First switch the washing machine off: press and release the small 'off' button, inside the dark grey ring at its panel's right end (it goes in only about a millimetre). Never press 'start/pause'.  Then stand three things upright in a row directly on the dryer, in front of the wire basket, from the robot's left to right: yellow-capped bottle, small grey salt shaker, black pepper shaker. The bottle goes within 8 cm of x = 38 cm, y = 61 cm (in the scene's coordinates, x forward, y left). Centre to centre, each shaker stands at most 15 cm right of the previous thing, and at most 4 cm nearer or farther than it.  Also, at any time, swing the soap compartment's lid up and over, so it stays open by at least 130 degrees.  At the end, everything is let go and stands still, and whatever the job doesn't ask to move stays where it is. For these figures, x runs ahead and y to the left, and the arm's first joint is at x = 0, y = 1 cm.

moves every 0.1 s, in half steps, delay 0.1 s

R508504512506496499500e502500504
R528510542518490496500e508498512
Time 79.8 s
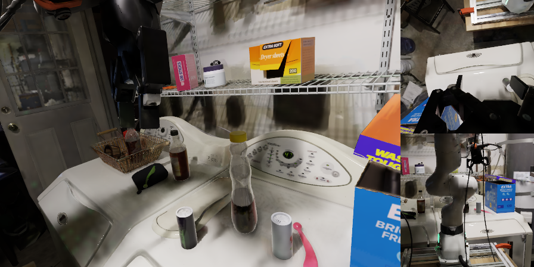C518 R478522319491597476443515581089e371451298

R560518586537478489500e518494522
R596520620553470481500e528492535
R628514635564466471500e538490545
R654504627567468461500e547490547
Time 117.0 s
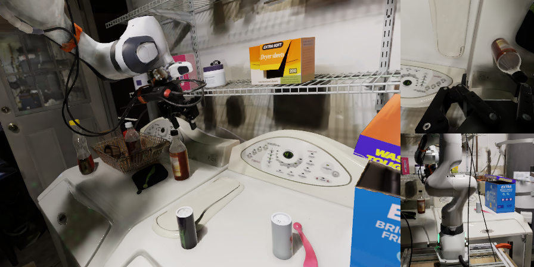C518 R482554433519596519420504560074e402454330

R563526446504510501500
R560528443504510501500
R559528442504510501500
R557528441503510500500
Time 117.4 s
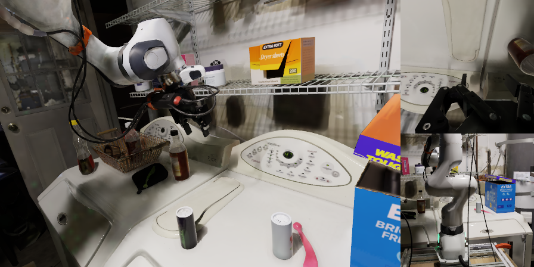C518 R493558422522596519426504567074e404454328

R555528437503510500500
R552528434503510500500
R549526432503510500500
R546526429504510501500
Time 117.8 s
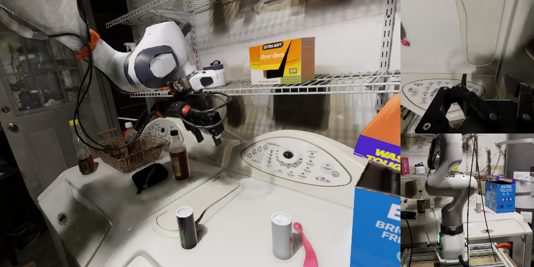C518 R502562411524596517432504573074e406454327

R543526427504510501500
R541524425504510501500
R540522424503510500500
R540522424503510500500
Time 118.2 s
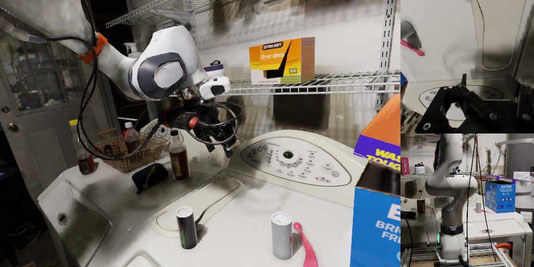C518 R509566398525595516439503579074e407454325

R537520425503508500500
R537520425504508498500
R538522423504510498500
R538522423503510500500
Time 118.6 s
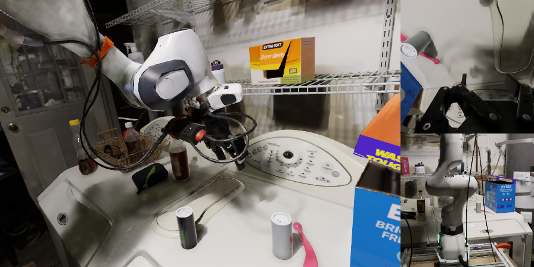C518 R514570385527595515445502584074e409454323

R539522421503510500500
R542522424503510500500
R544524425502510497500
R544528425502510497500
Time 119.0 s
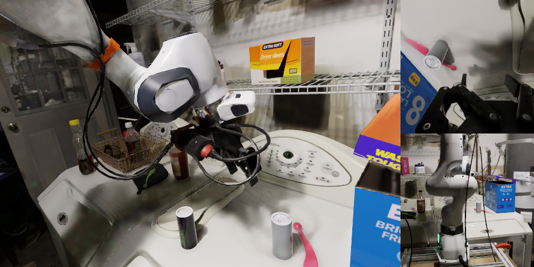C518 R520573372529595514453501588074e410454321

R544528425501508498500
R543528430503508500500
R537520450
R532518459501504498500
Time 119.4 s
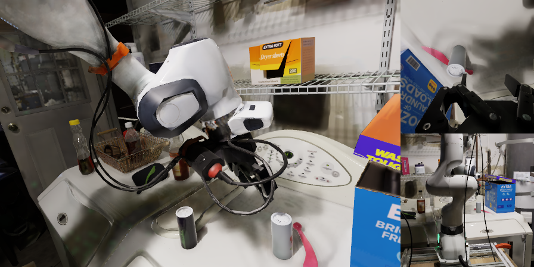C518 R525577360530594513460500592074e413455320

R530514468
R530512472501502498500
R528512474
R527510478501500498500
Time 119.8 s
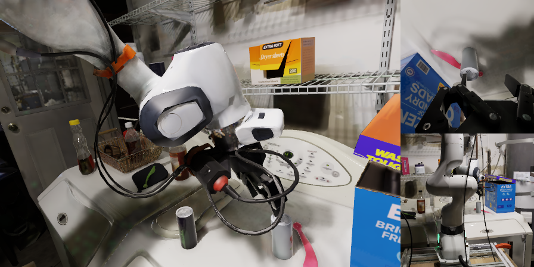C518 R527579354531594512464500593074e415455319

R525508481
R524508486
R524508489500498500500
R524508489
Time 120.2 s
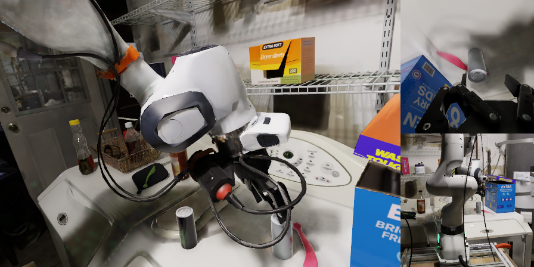C518 R529580350531594512466500594074e416456319

R526506490
R525504494
R524502499
R523502503
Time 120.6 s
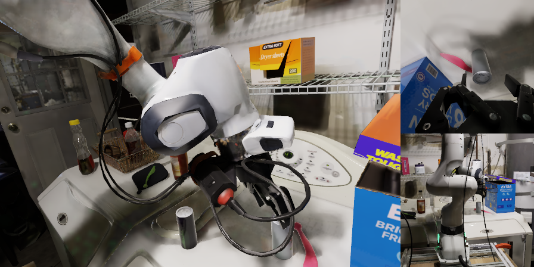C518 R529580348531594512467499594074e416456319

R521502506
R519502505
R512502504
R506502502
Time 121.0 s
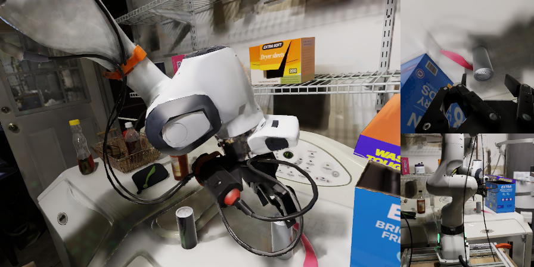C518 R532580348532594512465500594074e418457319

hold
R496500502
R494498501
R494498501
